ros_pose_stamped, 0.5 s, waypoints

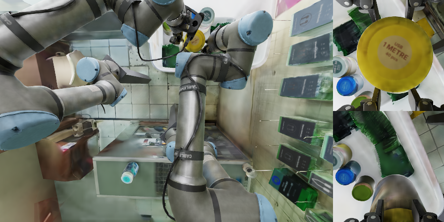R 464 -20 585, -6 21 -98, -96 -28 0, 41. L 431 85 586, 13 -22 -97, -96 -28 -7, 40. Camera 242 -41 1257, -18 -10 -98, 70 -71 -6
right_pose: {position: {x: 0.4635, y: -0.0196, z: 0.5846}, orientation: {x: -0.796, y: 0.596, z: 0.088, w: 0.064}}
right_gripper: {position: 0.0406}
left_pose: {position: {x: 0.4306, y: 0.0846, z: 0.5860}, orientation: {x: 0.790, y: -0.600, z: 0.119, w: 0.048}}
left_gripper: {position: 0.0404}

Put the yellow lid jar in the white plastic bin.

right_pose: {position: {x: 0.6013, y: -0.0033, z: 0.4425}, orientation: {x: -0.792, y: 0.599, z: 0.094, w: 0.068}}
right_gripper: {position: 0.0403}
left_pose: {position: {x: 0.5697, y: 0.0923, z: 0.4454}, orientation: {x: 0.787, y: -0.602, z: 0.123, w: 0.051}}
left_gripper: {position: 0.0397}
